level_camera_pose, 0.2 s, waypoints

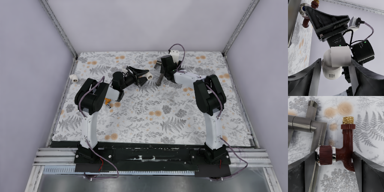R 159 791 652, 22 53 82, 97 -2 -25, 69. L -2 725 561, 79 2 61, -12 -98 18, 49. Camera 853, -2 87 49, 100 2 0
R540698413522553582597498475069 L500681390579502561488402518049

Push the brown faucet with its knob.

R538696416522553582597498475048 L500681390580502560488402518006
